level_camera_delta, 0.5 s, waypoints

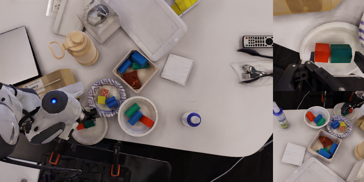R -202 1135 -29, 6 98 -18, 95 0 32, 76. Camera 1177, 0 100 8, 100 0 0

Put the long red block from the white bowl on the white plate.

R505471497502497500501
